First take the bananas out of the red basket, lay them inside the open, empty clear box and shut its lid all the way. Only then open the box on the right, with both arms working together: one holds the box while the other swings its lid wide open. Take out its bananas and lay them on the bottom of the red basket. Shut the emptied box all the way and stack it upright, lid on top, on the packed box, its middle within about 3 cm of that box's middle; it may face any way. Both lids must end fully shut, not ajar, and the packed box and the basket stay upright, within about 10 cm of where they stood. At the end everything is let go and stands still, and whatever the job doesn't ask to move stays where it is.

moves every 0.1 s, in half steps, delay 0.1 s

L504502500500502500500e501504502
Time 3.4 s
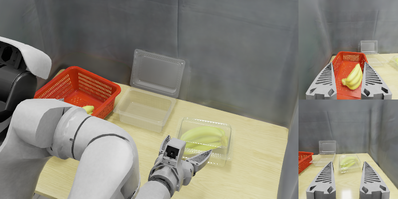C544 R531714432536540584592501460119e446660290 L413710479537538585591502460119e343659336

L518508501500510504500e502516508
L533518500500518509500e505534515
L542528501497524512500e506550523
L545538501495528513500e511562533
L538542502491530515500e512570541
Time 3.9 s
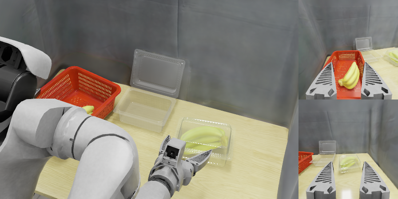C544 R531714432536540584592501460119e446660290 L420715478546542578584507447119e344665339

L527546505490528516500e515576548
L513542509489524514500e520576553
L502536510485518511500e521572556
L492528512484512508500e522568558
L489516514485508505500e522560558
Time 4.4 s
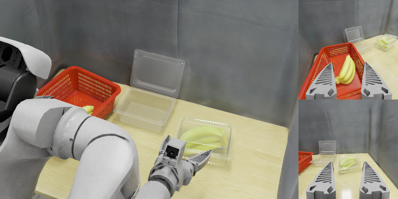C544 R531714432536540584592501460119e446660290 L424726478555557561569509429119e348682351

L490506516487504501500e521552554
L491500515488502499500e517542547
L492496512490500498500e515530537
L495494509495498498500e508518523
L496496506e503506507
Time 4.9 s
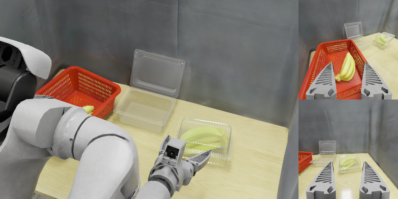C544 R531714432536540584592501460119e446660290 L422727481557563553567502426119e352693362

hold
hold
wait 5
L508528507495496504486
L516556517491494509486
L515556517491494509495
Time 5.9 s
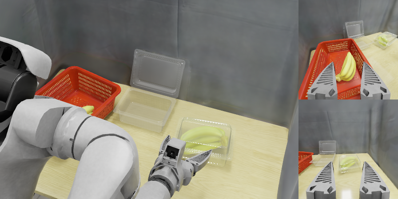C544 R531714432536540584592501460119e446660290 L423730482555565552568501427107e353694365

L513554518492494510500
L515562519490494511500
L516564521490498511500
L514558522492500510500
L514556522493500508500e525522546
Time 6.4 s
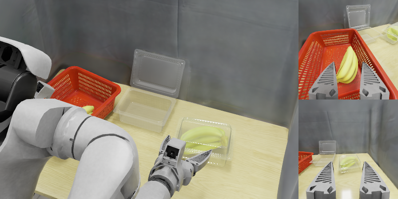C544 R531714432536540584592501460119e446660290 L428745487547574548571501429104e354700378

L515556519493500508500e534522540
L516532510495500504460
L509508505498500501460
L503502501500500500460
L499504498500500500476
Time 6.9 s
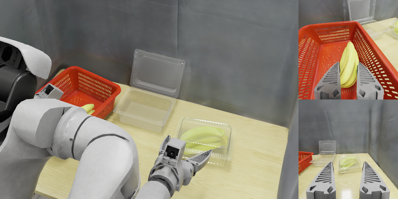C544 R531714432536540584592501460119e446660290 L430753490543578545571501430069e358703385

L499504498500500500477
L499504498498500501478
L502474499503502497490
L504442500507504492490
L508426498510506489479
